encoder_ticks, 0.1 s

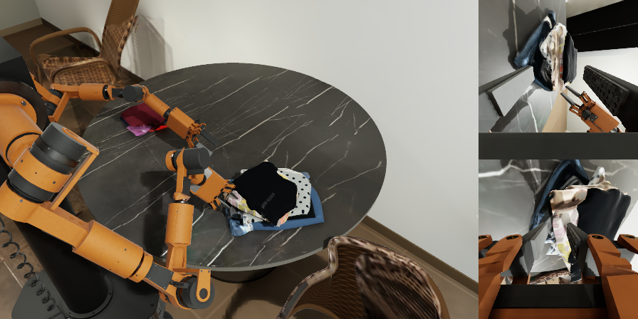R joints 124 -57 -120 -112 28 97 -51, 457 -334 115, 53 -4 -85, 85 -5 53, 31. L joints -114 -97 144 -75 -46 36 -50, 546 -153 161, 26 -87 -42, 3 -43 90, 72. Camera -84 -955 1053, 50 54 -68, 73 -68 0
3459,1397,686,772,2364,3150,1469,31,751,942,3681,1191,1523,2454,1478,72

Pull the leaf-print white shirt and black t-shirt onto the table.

3458,1399,688,773,2367,3145,1459,0,751,942,3681,1191,1523,2454,1478,72
